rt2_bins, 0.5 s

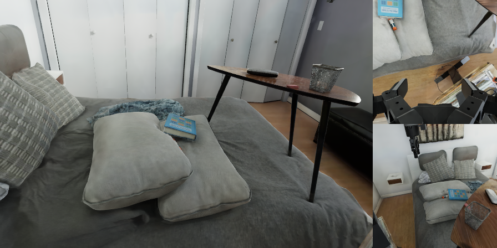R 419 -20 304, 6 -1 -100, -63 -77 -3, 85. Camera 75 657 243, 70 -57 -44, -60 -80 7

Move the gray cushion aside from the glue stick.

0 228 129 65 132 117 145 0
